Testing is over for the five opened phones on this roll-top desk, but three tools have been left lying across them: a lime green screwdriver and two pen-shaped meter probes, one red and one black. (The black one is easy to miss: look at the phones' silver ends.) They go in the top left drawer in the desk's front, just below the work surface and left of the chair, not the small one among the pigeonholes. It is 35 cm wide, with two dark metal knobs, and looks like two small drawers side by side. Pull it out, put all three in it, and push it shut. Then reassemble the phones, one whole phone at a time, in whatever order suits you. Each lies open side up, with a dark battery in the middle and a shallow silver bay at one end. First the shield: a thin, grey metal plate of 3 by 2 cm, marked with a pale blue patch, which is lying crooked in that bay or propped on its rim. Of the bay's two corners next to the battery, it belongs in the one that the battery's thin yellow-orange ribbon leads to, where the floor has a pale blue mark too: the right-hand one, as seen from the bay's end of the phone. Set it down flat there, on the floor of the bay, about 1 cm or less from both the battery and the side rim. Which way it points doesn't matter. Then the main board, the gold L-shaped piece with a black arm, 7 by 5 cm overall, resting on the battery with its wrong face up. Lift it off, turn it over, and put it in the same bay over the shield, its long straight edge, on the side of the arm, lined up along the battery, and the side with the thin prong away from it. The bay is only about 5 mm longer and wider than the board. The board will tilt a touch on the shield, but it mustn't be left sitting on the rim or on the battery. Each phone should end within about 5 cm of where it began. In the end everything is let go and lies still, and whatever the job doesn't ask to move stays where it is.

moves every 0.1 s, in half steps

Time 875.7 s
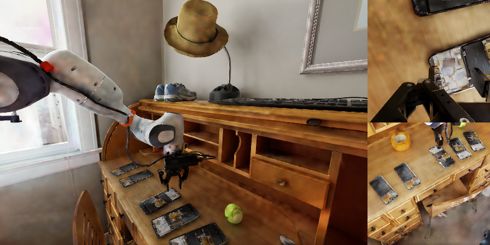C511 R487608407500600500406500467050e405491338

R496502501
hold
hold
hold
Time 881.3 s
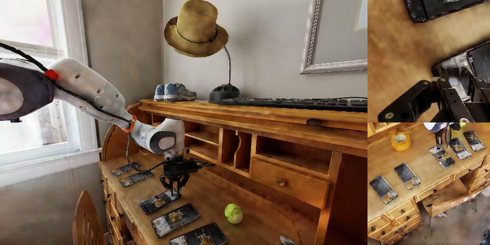C511 R489613406500600501403501475020e405495339

R461460509499456503490
R445468511497438503490
R444480503496440501490
R449490494494448502490
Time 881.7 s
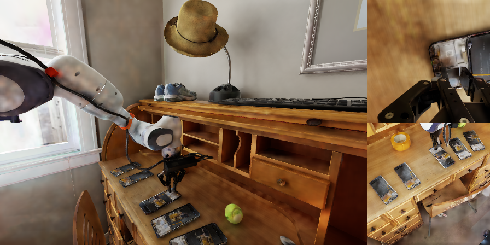C511 R484612411499600502412500452020e405493339

R465498485496464499490
R478502480496478499490
R487500481497488499490
R492498484497492499490
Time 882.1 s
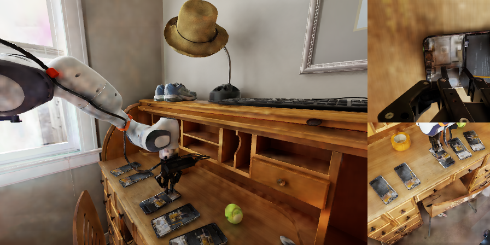C511 R481614410499600500417499444020e404493339

R493496486499494498490
R495496487
R495496487
R496494489
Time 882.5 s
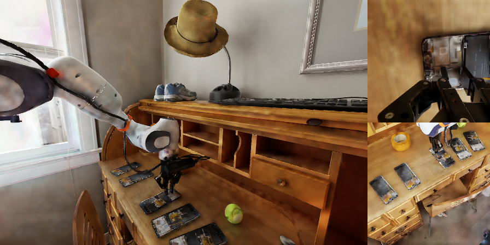C511 R481614410499600500417499444020e405493339

R496492489
R496492489
R496492489
R495492491
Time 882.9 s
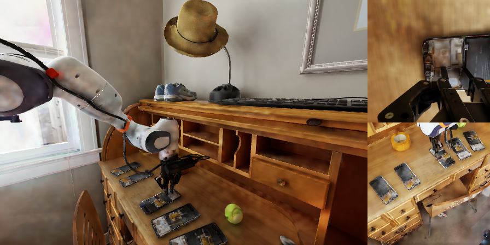C511 R482615409500600500418500443020e405493339

R493492492
R491490493
R494492494
R494492496
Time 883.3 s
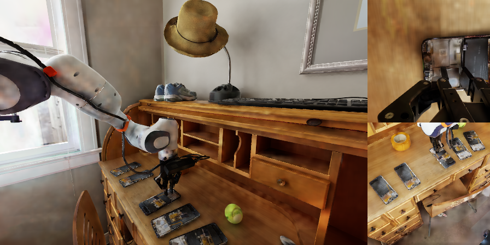C511 R481614408499600500419500442020e405492338

R497496499
hold
hold
hold
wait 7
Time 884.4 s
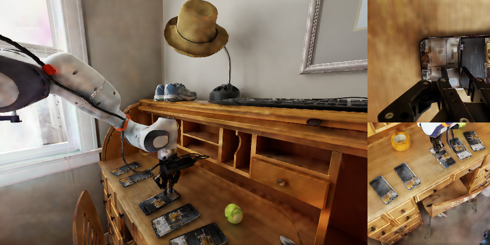C511 R480613408499600500419499442020e405491337

R503500503500500500538
R503500503500500500538
R503494503500500500538
R501490502500500500529
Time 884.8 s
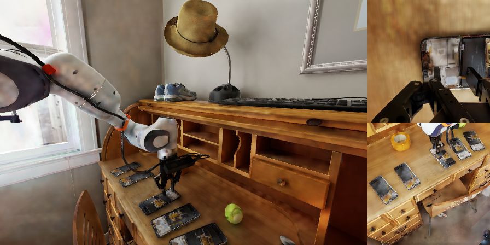C511 R481613408500600500419500442041e404491337

R501478502500500500521
R498468501500500500513
R496464499499500503505
R493466498
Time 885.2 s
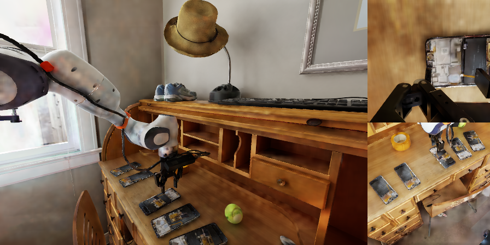C511 R482610409501600500419501442058e404490337

R489476498
R486486496
R486492496
R486494496
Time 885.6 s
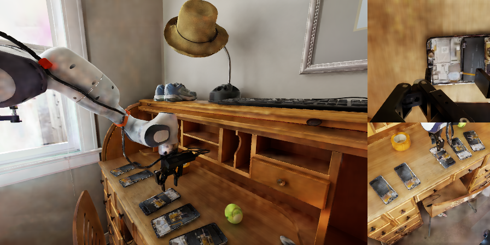C511 R482608409501600500419501442058e404489337

R486494496
R486494496
R489494498
R491494499
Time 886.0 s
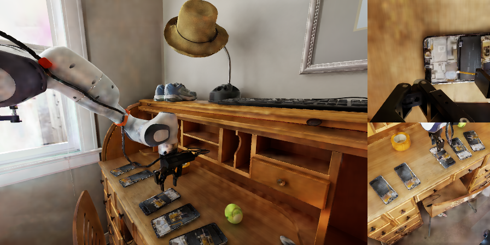C511 R481608409500600499419499442058e404488337

R496496499
hold
hold
hold
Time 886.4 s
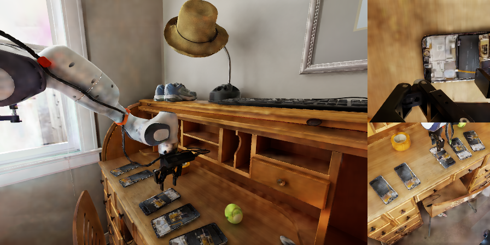C511 R481607408499600500419499442058e403488337

hold
hold
hold
R496500495494498494500
R495498491488498489500
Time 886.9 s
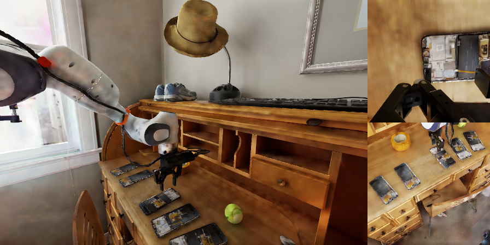C511 R480607408499600499419499441058e403488338

R488494479471494476500
R486488467455492463500
R483482457442492450500
R478474457437490446500
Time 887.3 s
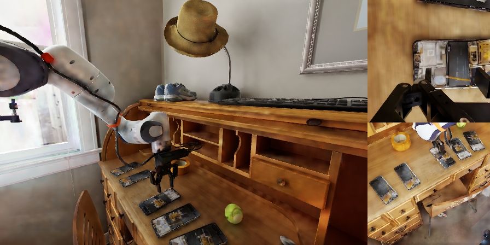C511 R478608405513597480422497437058e398485344

R479474452435490442500
R483476451438490439500
R487482451440488436500
R490488453441488436500
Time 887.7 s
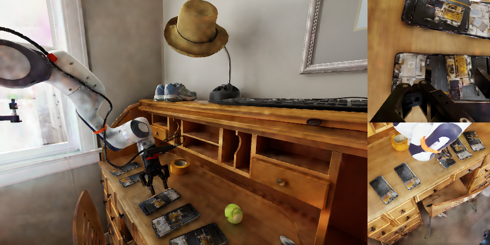C511 R473606397538579452425496434058e387483355

R492496460447488440500
R498504471455488444500
R507518485470488456500
R516530497480490467500
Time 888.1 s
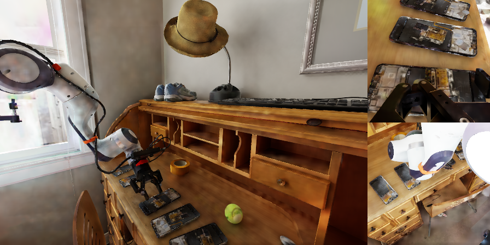C511 R469607391555557438427495431058e380486364

R521528505492492477500
R525522510496494482500
R527510518499494485500
R527502522502494487500
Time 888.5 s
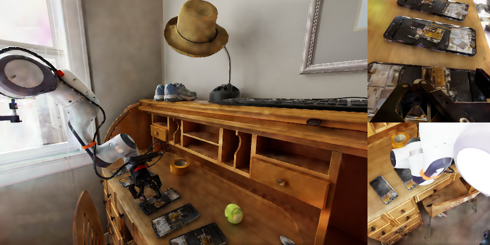C511 R469610389556553437428495431058e379489366

R524500526502494487500
R521500524502494487500
R521502524502494487500
R521502522502494487500
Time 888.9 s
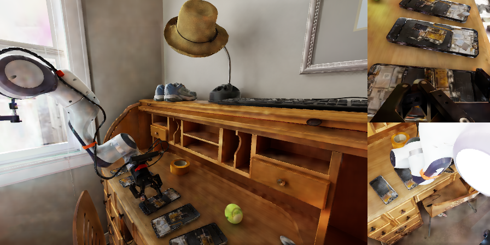C511 R470610390558552437428497431058e379490366

R517504519500494489500
R512506515500496494500
R507504508
R505502502
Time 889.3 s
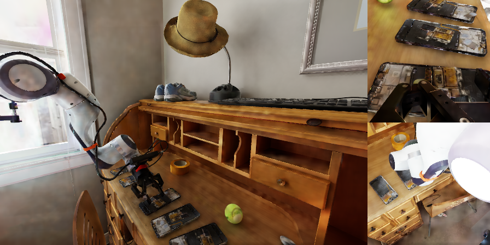C511 R472610392561550439429500429058e379492368

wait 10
R496504499
R496506499
R495512498
R495516498
R496520499
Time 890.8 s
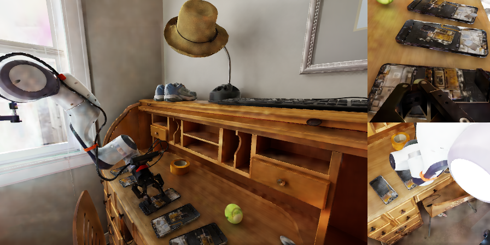C511 R472610392561549438429500429058e379492368

R496520499
R496520501
R497518503
R499516504
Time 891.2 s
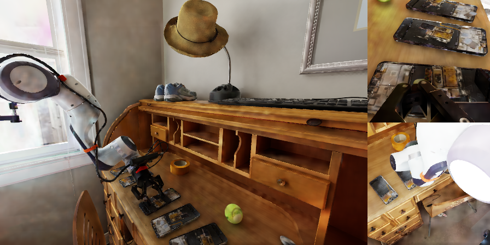C511 R472612391561549438429499429058e379493368

R499514504
R499514504
R500514506
R500514506
R499512504
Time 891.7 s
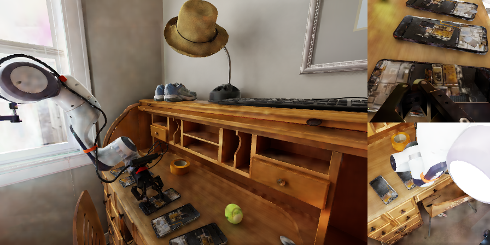C511 R471613391561550439430499429058e379493368

R501508504
R501504504
R501504504
R501504502
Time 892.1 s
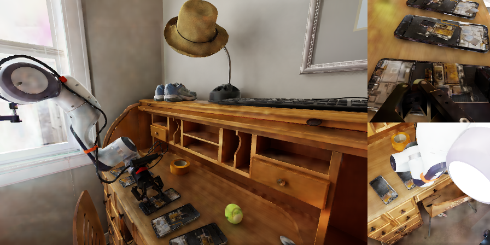C511 R472613392561550439429500429058e379493368

hold
hold
hold
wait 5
R499502498500500500460
